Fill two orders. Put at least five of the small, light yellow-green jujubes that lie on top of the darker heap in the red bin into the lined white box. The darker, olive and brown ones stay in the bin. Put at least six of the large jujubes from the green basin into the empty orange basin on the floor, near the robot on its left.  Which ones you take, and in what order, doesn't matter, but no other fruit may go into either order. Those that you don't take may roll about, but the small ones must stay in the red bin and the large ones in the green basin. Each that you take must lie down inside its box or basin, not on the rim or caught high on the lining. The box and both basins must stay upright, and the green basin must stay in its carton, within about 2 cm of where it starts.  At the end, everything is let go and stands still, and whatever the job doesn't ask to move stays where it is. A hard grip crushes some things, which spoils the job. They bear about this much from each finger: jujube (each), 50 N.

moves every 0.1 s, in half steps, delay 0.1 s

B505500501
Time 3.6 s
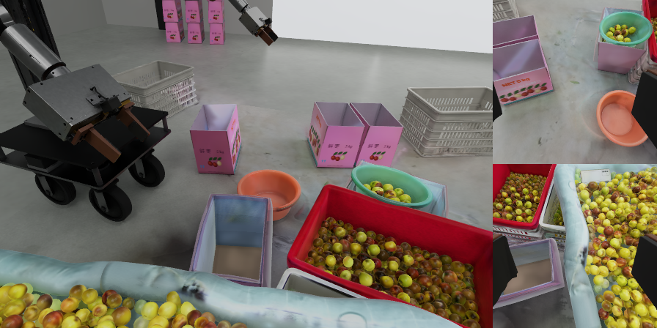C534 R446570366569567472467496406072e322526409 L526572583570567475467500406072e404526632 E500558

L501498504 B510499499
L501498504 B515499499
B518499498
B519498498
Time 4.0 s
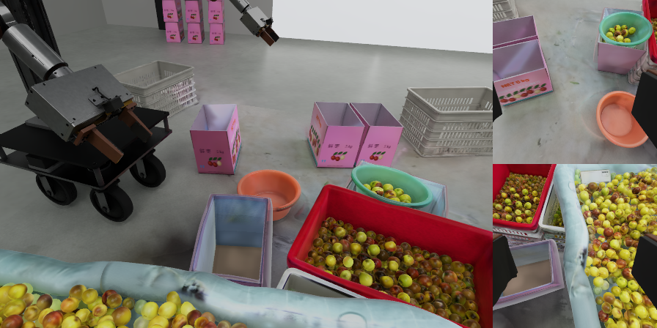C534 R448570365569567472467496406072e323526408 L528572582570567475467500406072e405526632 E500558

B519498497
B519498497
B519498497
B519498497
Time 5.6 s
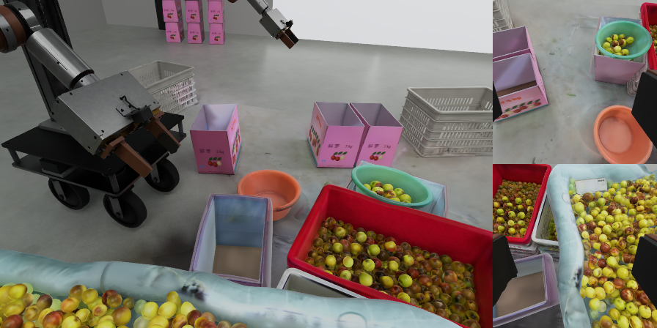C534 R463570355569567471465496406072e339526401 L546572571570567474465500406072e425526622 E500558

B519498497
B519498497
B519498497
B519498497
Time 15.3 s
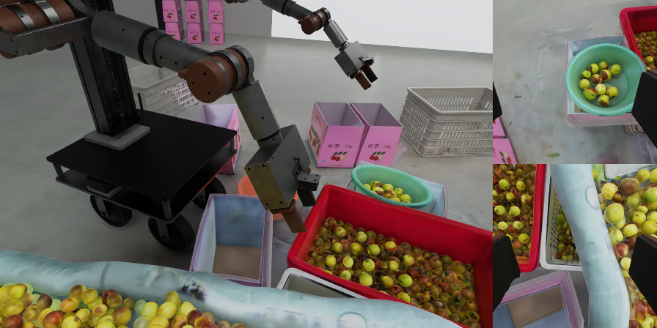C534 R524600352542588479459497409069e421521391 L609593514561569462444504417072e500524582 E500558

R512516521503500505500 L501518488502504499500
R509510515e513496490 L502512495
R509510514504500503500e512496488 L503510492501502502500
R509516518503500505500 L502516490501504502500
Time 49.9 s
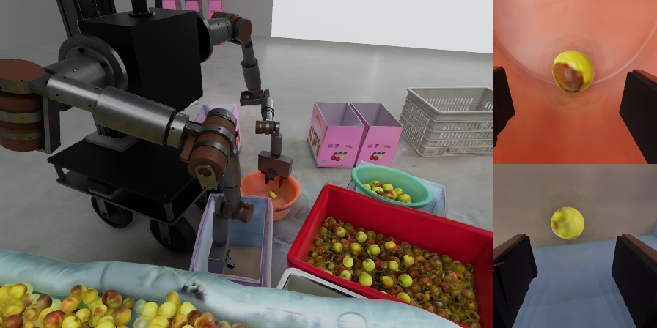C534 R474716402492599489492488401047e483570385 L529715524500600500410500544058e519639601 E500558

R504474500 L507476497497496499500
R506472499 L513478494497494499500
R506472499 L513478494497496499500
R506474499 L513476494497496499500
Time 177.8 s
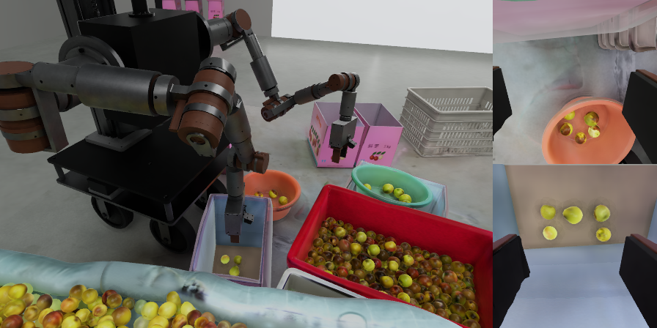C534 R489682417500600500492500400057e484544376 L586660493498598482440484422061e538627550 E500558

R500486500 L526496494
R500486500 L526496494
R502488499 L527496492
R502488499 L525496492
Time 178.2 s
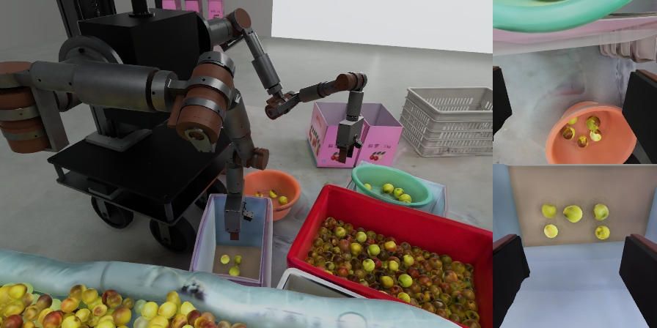C534 R489679417500600500491500400057e483541375 L593659491498598482440484422061e542623549 E500558

R500488500 L525500492
R502486499 L525504492500498500500
R500486500 L525504492
R500488500 L525506492
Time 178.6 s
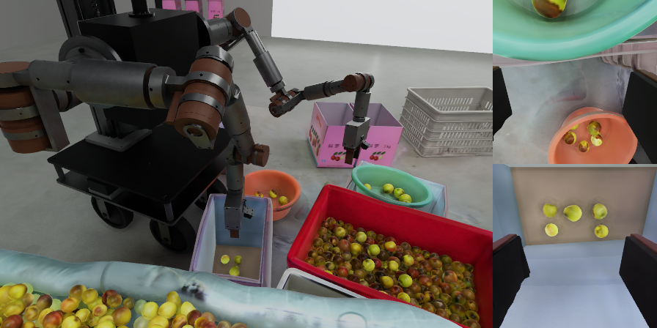C534 R489676417500600500492500400057e483539374 L598659489498598482440484422061e546619547 E500558

R500488500 L524506491499500503500
R502488499 L524504491
R502486499 L527504492
R501486502 L525506492
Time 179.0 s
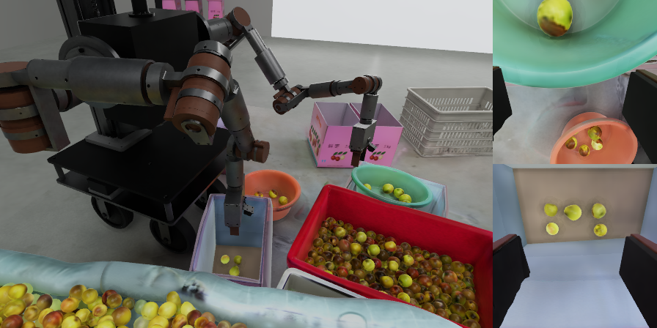C534 R489673417500600500491500400057e482536373 L604661487497598481440483422061e549615546 E500558

R501488502 L525506492
R500488500 L523506492
R502488499 L521506492
R502490499 L521506492
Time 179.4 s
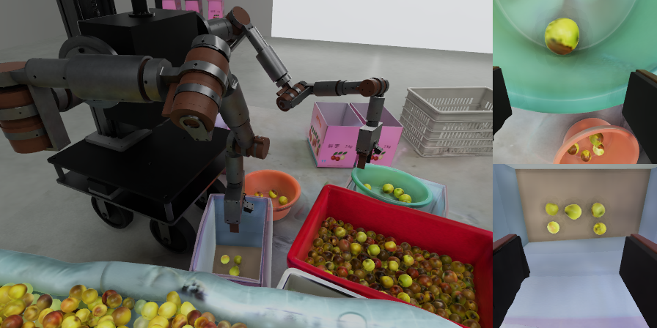C534 R489670418500600500491500400057e482534373 L609662486497598481441483421061e552611544 E500558

R500492500 L515504495501498502500
R500492500 L511506495
R500492500 L511510495
R500492500 L509510496
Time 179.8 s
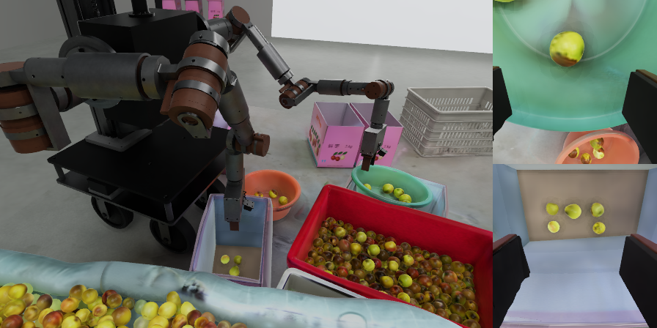C534 R489668417500600500491500400057e481533372 L612664484496598482441483421061e554607543 E500558

R502492499 L507510497
R502494499 L505510497
R500496500 L505508496
R500496500 L505508496
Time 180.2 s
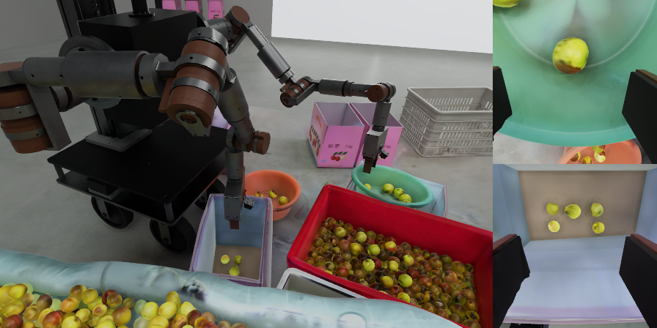C534 R489667417500600500491500400057e481531372 L614666484496598482442483421061e555605542 E500558

R500496500 L505506497
R500496500 L505506497
R500496500 L503506496
R500496500 L504504498
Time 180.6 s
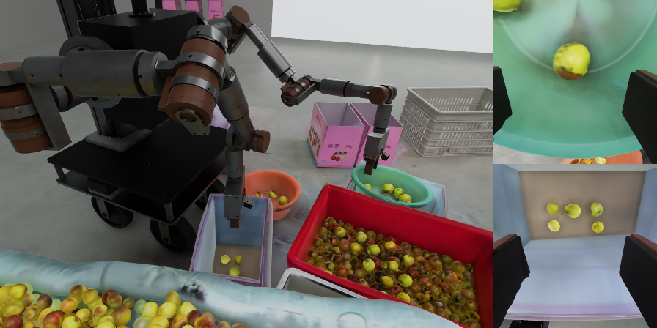C534 R489666417500600500491500400057e481531371 L615667483496598482442483421061e555604541 E500558

L504504498
R500498500
L499504498
R500498500 L499506498
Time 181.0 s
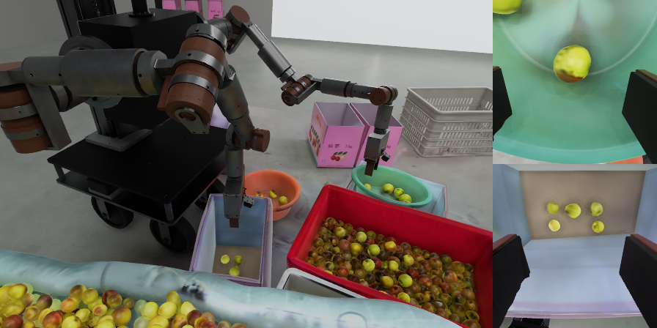C534 R489665417500600500491500400057e481530371 L616668483496598482442483421061e555603541 E500558

L500506500
R500498500 L500506500
R500498500 L500506500
R502498499 L499506498
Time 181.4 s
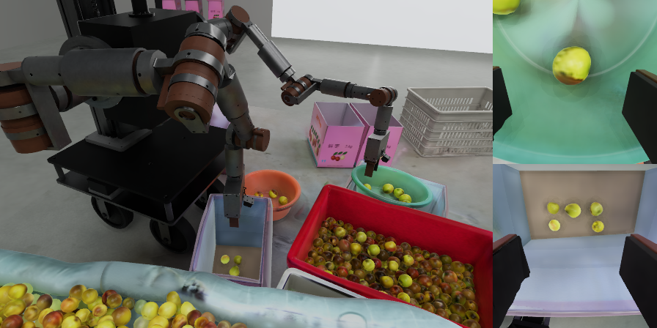C534 R489665417500600500491500400057e480530371 L616669483496598482442483421061e555603540 E500558

R500498500 L499506498
R500498500 L500506500
R500498500 L500504500
hold
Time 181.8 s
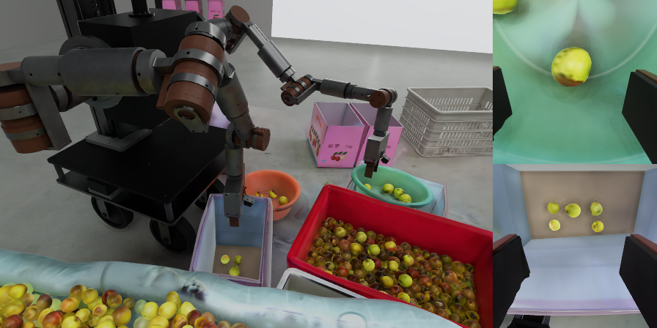C534 R489664417500600500492500400057e480530371 L616670482496598482442483421061e555603540 E500558

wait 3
L498514496
L497526495
L496526497
L498526496
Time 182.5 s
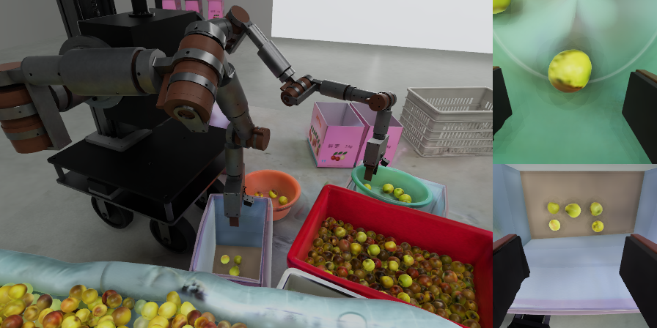C534 R489664417500600500492500400057e480529371 L616673481496598481441483421061e555603539 E500558

L498528496
L496526497
L498524496
L498520496
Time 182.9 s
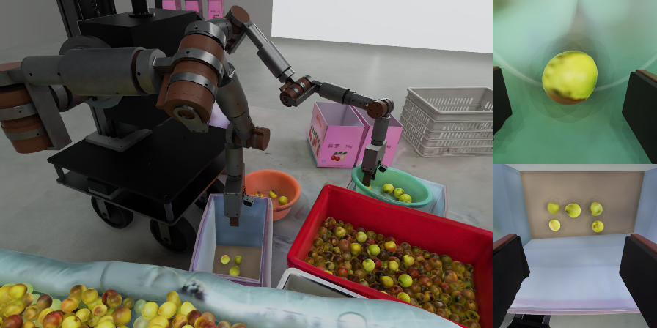C534 R489664417500600500492500400057e480529371 L615679481496598482441483421061e554603538 E500558

L498512496
L499510498
L499510498
L499510498
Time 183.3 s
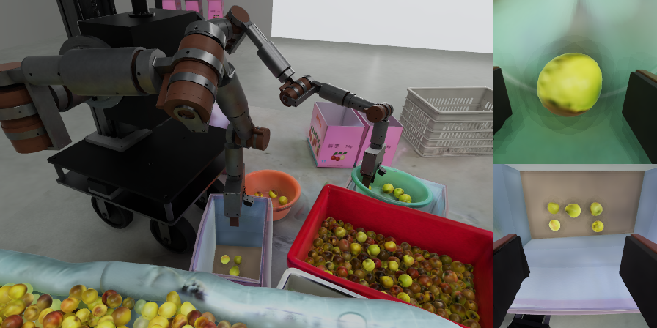C534 R489664417500600500492500400057e480529371 L615682480496598482441483421061e554603537 E500558

L501510497
L499510498
L499510498
L502512499
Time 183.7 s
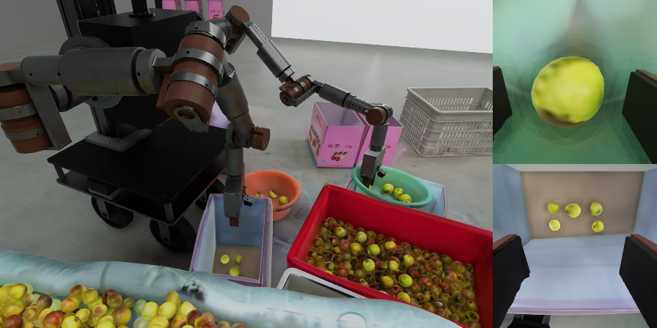C534 R489664417500600500492500400057e480529371 L615684480496598482441483421061e554602537 E500558

L500506500500500500495
L500500500500500500495
L500500500500500500491
L500500500500500500491
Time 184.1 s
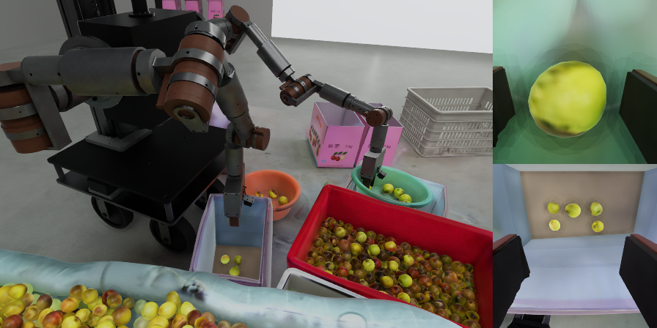C534 R489664417500600500492500400057e480529371 L615685479497598481441483421055e554601536 E500558

L500502500500500500491
L500500500500500500491
L500500500500500500491
L500502500500500500491
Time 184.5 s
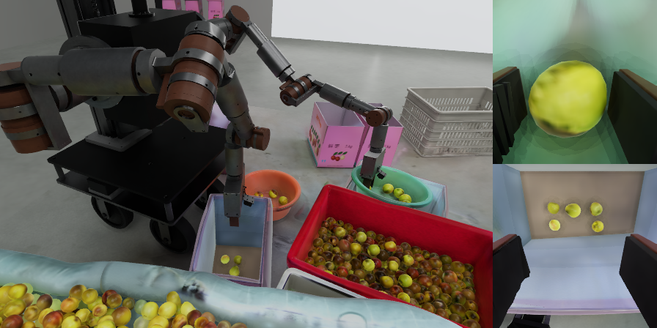C534 R489664417500600500492500400057e480529371 L615685479497598481441483421042e554601536 E500558

L500500500500500500491
L500500500500500500491
L500502500500500500495
L500500500500500500495
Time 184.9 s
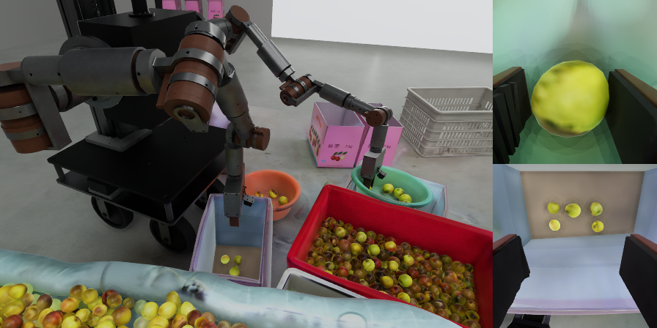C534 R489664417500600500492500400057e480529371 L615685479497598481441483421040e554601536 E500558

L501488502500500500495
L503478501500500500505
L504474500
L504474503
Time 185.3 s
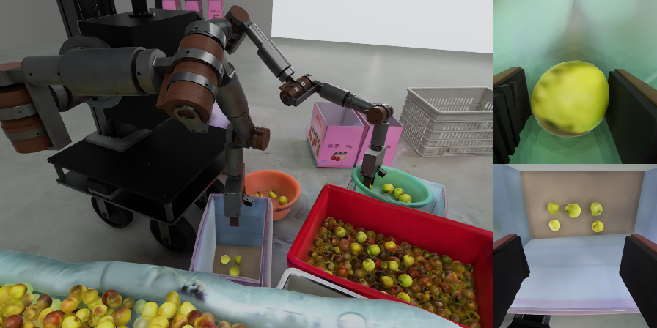C534 R489664417500600500492500400057e480529371 L615682479496598481441483421040e554602537 E500558

L504474505
L504474505
L504474503
L504474503
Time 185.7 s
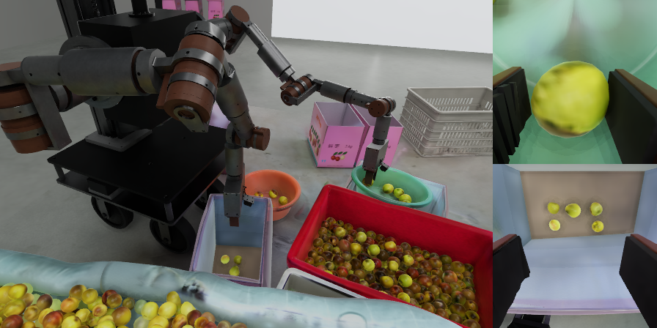C534 R489664417500600500492500400057e480529371 L616676480496598481441483421040e555602538 E500558

L505474502
L505476502
L503486501
hold
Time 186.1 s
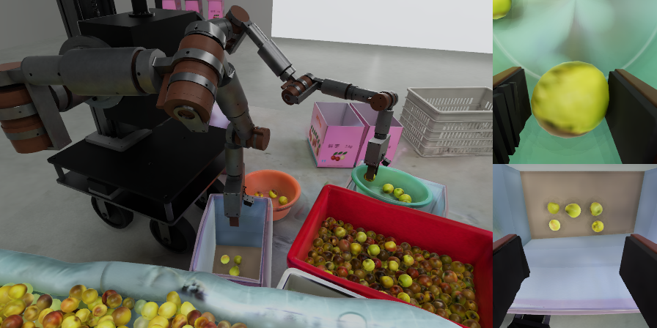C534 R489664417500600500492500400057e480529371 L616671481496598482441483421040e556601539 E500558

hold
hold
L496490502499504498500
L495478504499508498500
L495474504499510498500
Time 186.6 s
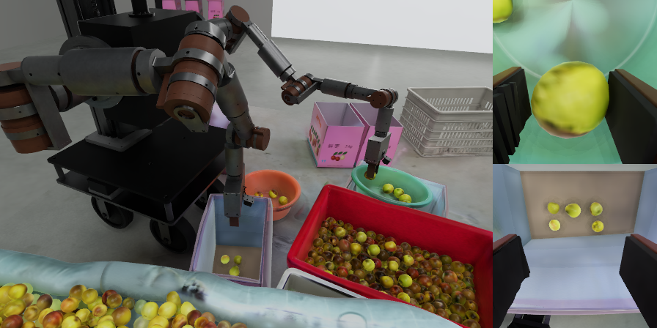C534 R489664417500600500492500400057e480529371 L616669481497598481439483422040e556602539 E500558

L494474505502512499500
L495476504502512499500
L495476504499510498500
L492476506499510498500
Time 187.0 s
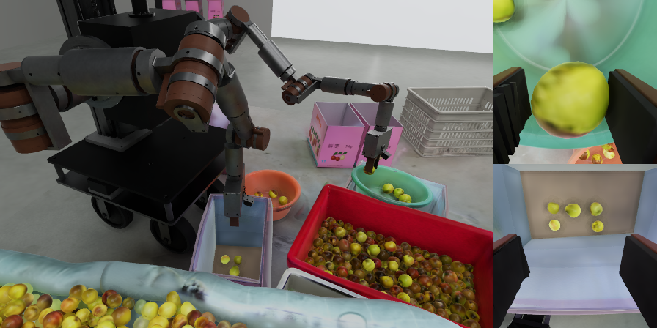C534 R489664417500600500492500400057e480529371 L615663482496598482433484428040e556602540 E500558

L487480506502510499500
L484482508502510499500
L486480507499512498500
L486478509499512498500
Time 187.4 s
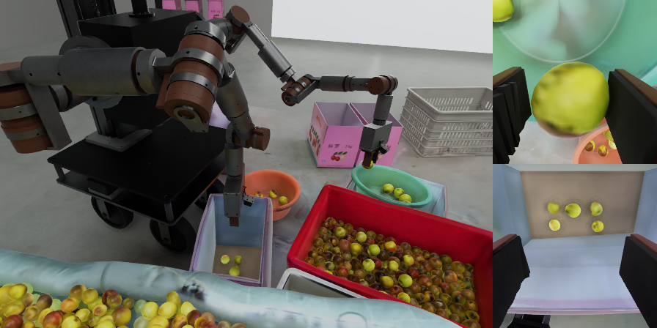C534 R489664417500600500492500400057e480529371 L612658483495598483427485433040e556604542 E500558

L486482509502510499500
L482488509502510499500
L477492508501510497500
L476496509501510497500
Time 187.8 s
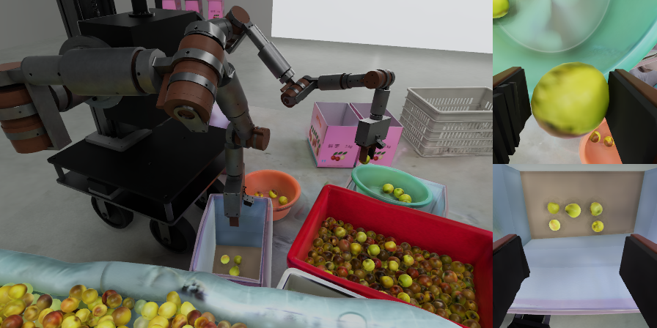C534 R489664417500600500492500400057e480529371 L608654485495599484422486439040e555606544 E500558

L477496511500512500500
L477496511500512500500
L477496508501510497500
L476504509501510497500
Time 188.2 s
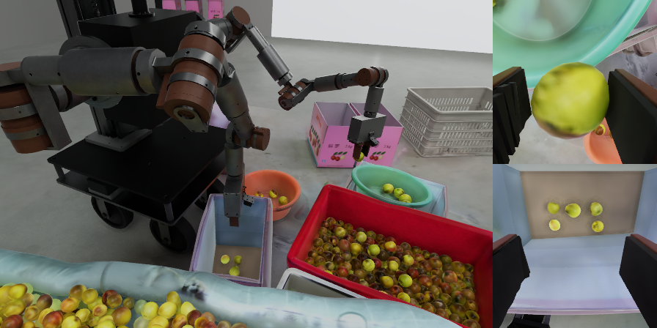C534 R489664417500600500492500400057e480529371 L603653487494599485417487446040e553610546 E500558

L476508509500510500500
L476510509500510500500
L476508509502512499500
L474508510502512499500
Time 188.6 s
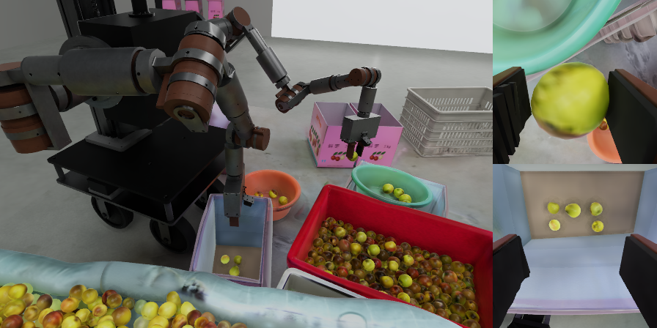C534 R489664417500600500492500400057e480529371 L598654489494599485413488453040e551614549 E500558

L476508509501510497500
L476512509502510499500
L477514507500510500500
L477516508499510498500
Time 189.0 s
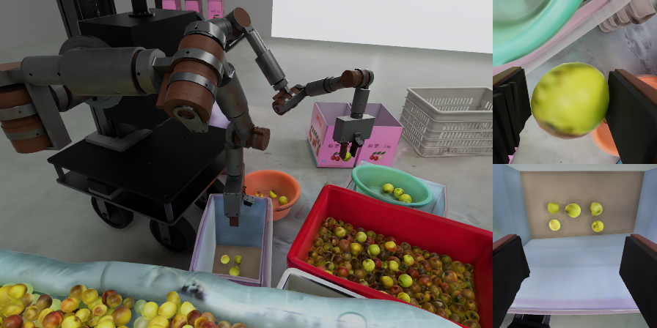C534 R489664417500600500492500400057e480529371 L593656491494599487409489460040e549618551 E500558

L476516509502512499500
L476514509502512499500
L477514508501510497500
L477516508502510499500
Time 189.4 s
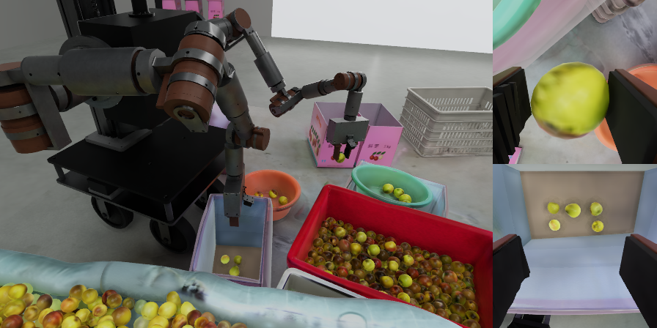C534 R489664417500600500491500400057e480529371 L587659493494599488406490468040e547621554 E500558

L477516508500512500500
L479516508500512500500
L477518508502510499500
L477516507501510497500
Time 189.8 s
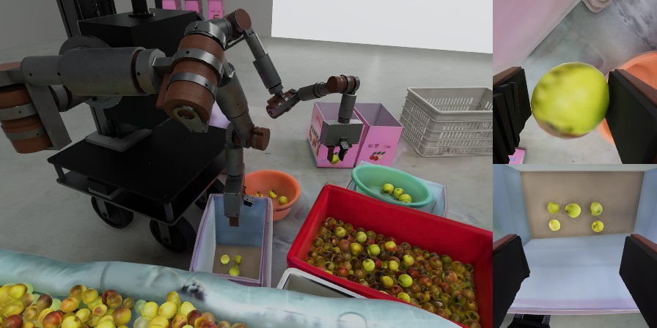C534 R489664417500600500491500400057e480529371 L583662495494599489403491476040e544624557 E500558

L477516507502510499500
L477516508502510499500
L479516508499512498500
L477516508500512500500
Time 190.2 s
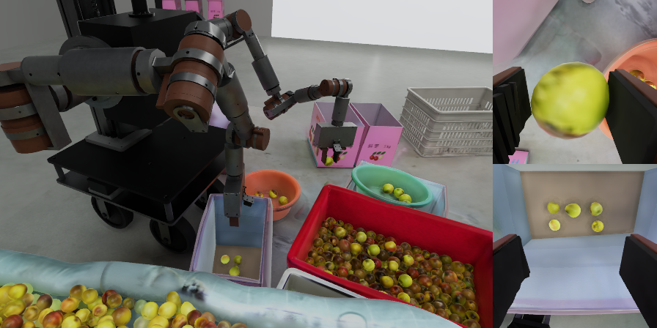C534 R489664417500600500491500400057e480529371 L578665496494599490402492483040e542627559 E500558

L477516508502510499500
L477516508502510499500
L477516508502510499500
L479516508502510499500
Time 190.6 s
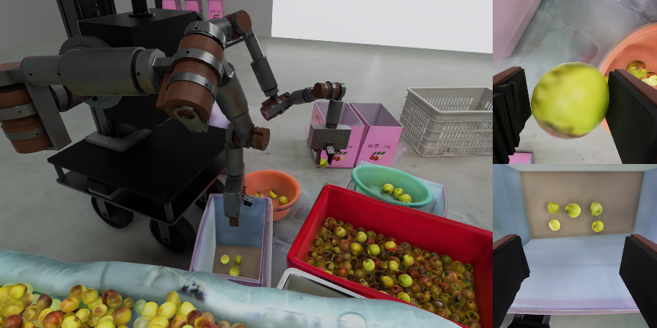C534 R489664417500600500491500400057e480529371 L573668498494599491401493491040e539630562 E500558

L477516507500512500500
L477516508499512498500
L477518508501510497500
L477518508502510499500
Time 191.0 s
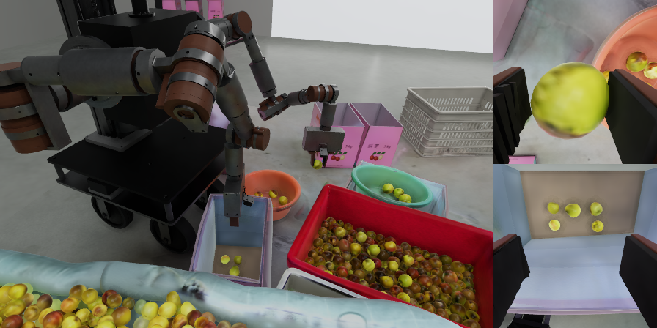C534 R489664417500600500491500400057e480529371 L568672500494600492400494500040e537632565 E500558

L477516508502512499500
L477514508502510499500
L477516507500510500500
L477516508500512500500
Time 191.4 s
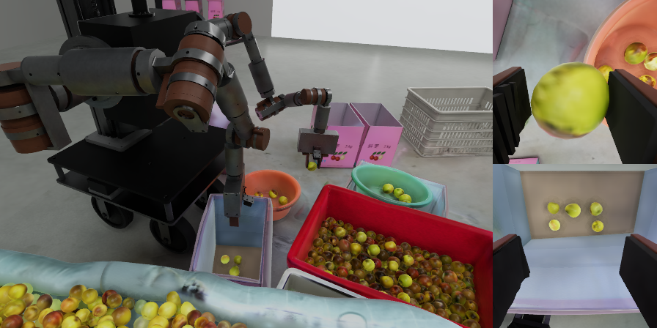C534 R489664417500600500491500400057e480529371 L564675501495600493400495507040e535634568 E500558

L477516508502512499500
L477516508501510497500
L477516508501510497500
L477516508502512499500
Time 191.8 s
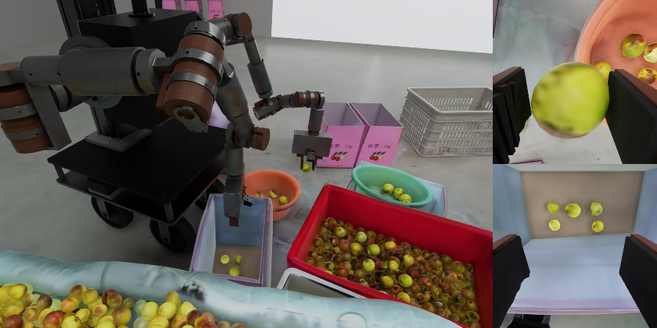C534 R489664417500600500491500400057e480529371 L559678503495600494401496516040e533636571 E500558

L477516508500512500500
L477516508500510500500
L477516508502510499500
L477516507502510499500
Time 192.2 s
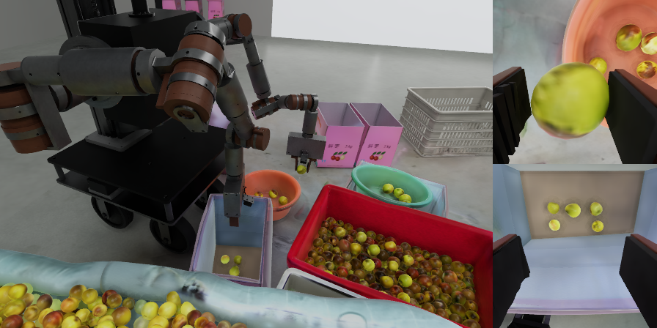C534 R489664417500600500491500400057e480529371 L554681505495600495403497524040e530637575 E500558

L477516508502510499500
L477516508502512499500
L477516508502512499500
L477516508499510498500e481510511
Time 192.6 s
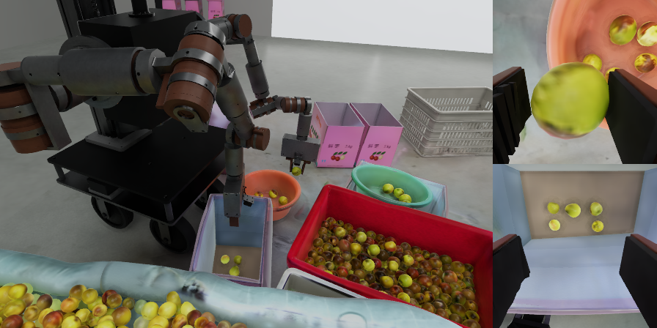C534 R489664417500600500491500400057e480529371 L549685506496600497405497532040e528639577 E500558

L477516508499510498500e481510511
L477516508502510499500
L477516508502512499500
L477516508502512499500
